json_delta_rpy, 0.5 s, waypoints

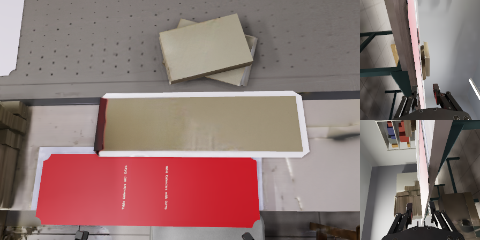R 128 -100 16, 80 60 -2, -3 0 -100, 28. L 125 313 15, 98 -21 -3, 3 1 100, 28. Camera 154 -3 864, 31 8 -95, 2 -100 -8

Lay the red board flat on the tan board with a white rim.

{"right": {"position": {"x": 43.7, "y": 34.4, "z": -11.3}, "rotation": {"roll": 0.0, "pitch": -0.1, "yaw": 0.0}, "grip": 0.26}, "left": {"position": {"x": 43.2, "y": -9.4, "z": -11.1}, "rotation": {"roll": 0.2, "pitch": -0.2, "yaw": 0.0}, "grip": 0.26}}
